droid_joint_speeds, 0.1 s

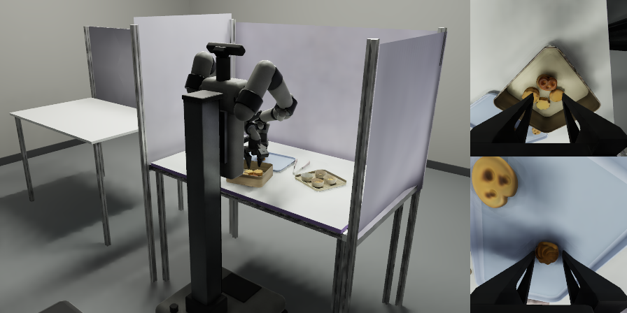R joints -49 -6 -79 -63 -23 34 -65, 472 116 21, -1 0 -100, 87 50 -1, 48. L joints -63 17 -104 -126 24 74 -18, 219 -22 82, 0 1 -100, -89 46 0, 50. Torso joints 640. Base. Camera -1314 -1147 819, 73 59 -34, 63 -78 0

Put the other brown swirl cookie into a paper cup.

[0.04, -0.03, 0.00, 0.07, -0.03, -0.04, 0.02, 0.47, -0.17, 0.00, 0.00, 0.00, 0.51, -0.11, 0.30, 0.43, 0.000, 0.000, 0.000, 0.00]
